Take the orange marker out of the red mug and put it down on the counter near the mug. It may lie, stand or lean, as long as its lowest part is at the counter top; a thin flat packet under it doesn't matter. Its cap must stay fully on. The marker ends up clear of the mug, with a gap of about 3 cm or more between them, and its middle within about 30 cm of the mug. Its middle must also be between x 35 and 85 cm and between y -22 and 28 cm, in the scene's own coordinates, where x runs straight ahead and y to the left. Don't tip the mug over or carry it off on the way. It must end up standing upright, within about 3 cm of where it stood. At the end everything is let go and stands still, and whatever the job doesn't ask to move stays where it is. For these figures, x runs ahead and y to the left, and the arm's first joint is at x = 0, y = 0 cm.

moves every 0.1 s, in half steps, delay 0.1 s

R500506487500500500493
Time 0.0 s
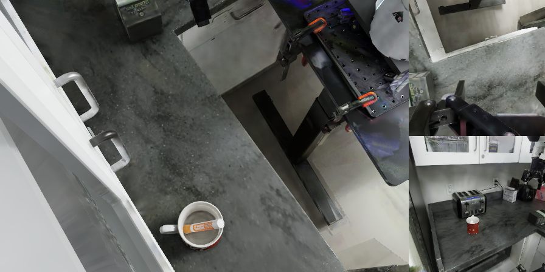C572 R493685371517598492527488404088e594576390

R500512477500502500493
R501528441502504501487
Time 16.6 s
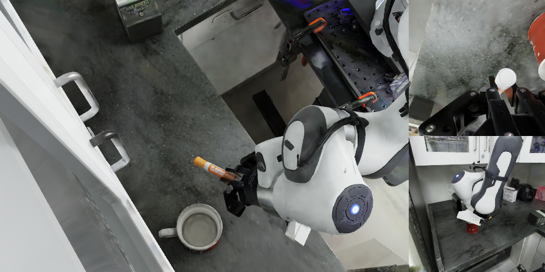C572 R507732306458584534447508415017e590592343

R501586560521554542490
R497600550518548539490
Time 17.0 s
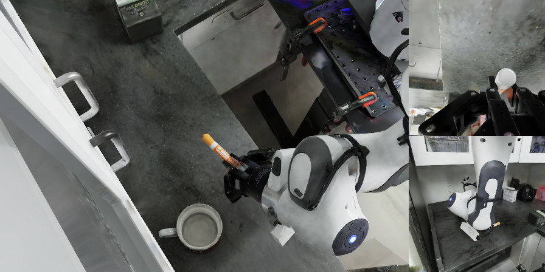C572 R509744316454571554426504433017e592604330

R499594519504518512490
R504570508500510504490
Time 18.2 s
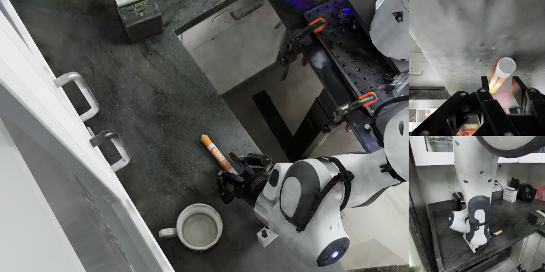C572 R508759320454564561420499440036e593619319

R510480495
R514446486489500490517
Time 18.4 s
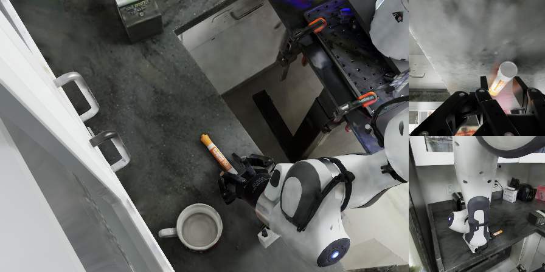C572 R508760319454565561420499440037e593619319

R522414476480500484517
R526390475469500474532
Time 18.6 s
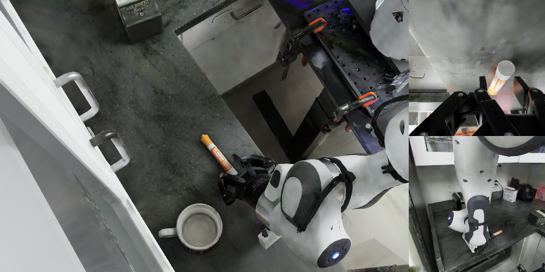C572 R509758318455566560420499441044e593618320

R530378481463500467522
R532378493460498464531
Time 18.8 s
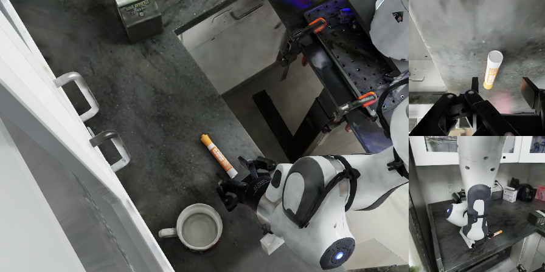C572 R509752314458572555419498441062e592611324

R534382500460498464522
R537402505468496471517
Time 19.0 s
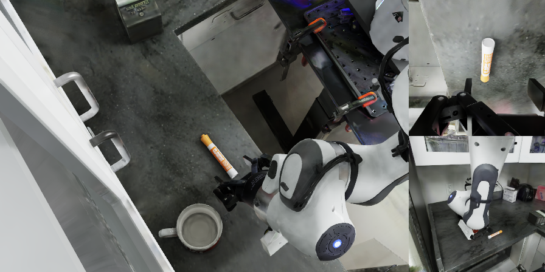C572 R509744312463580548419498442074e590602332

R538420506475496476511
R537452505485496484500
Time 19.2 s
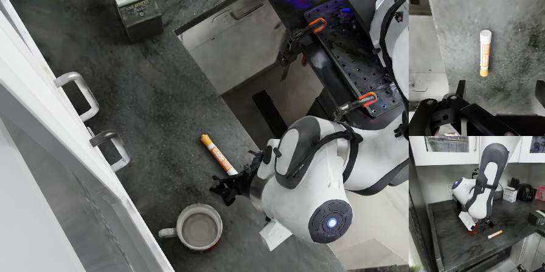C572 R510736312468585542418498442087e589595340

R534476506491494488500
R528492506497494490500
